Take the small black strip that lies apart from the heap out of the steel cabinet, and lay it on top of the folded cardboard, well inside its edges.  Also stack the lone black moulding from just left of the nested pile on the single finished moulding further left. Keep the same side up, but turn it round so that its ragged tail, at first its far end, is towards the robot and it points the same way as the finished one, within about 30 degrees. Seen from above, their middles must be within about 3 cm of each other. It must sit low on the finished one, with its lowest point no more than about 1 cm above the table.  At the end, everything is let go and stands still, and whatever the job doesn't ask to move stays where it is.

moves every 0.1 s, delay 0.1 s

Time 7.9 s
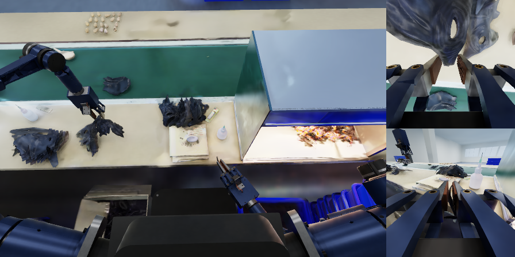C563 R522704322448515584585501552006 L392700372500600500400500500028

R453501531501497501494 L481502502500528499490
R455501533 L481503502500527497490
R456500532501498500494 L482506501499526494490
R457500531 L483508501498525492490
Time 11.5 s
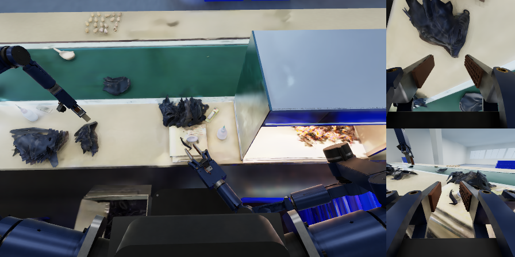C563 R499700330443513581582500557038 L378695370519598490426521564065

R513497483499500500506 L495483494501499500511
R506499492 L497492497500500500506
R502500498 L500498500
hold
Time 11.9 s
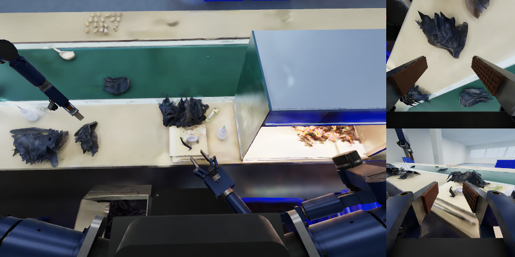C563 R503699326443514581582501557043 L377691368519598491426520564074

hold
hold
hold
hold
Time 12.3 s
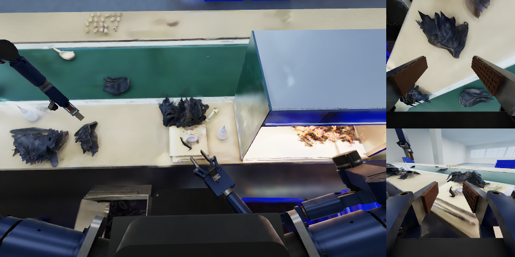C563 R503699326443514581582501557043 L377691368519598491426520564074

hold
hold
hold
hold
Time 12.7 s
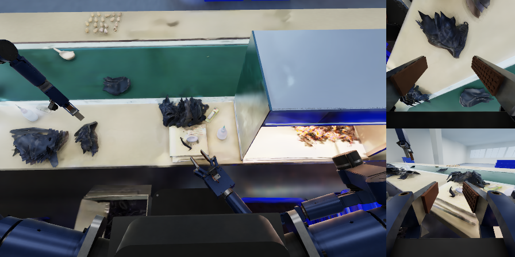C563 R503699326443514581582501557043 L377691368519598491426520564074

hold
hold
hold
hold
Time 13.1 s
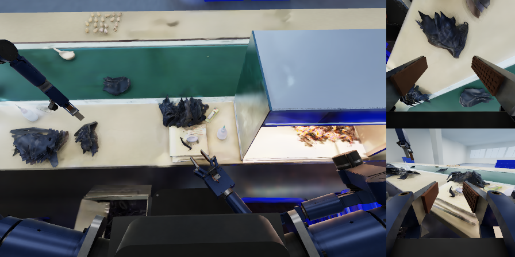C563 R503699326443514581582501557043 L377691368519598491426520564074

done
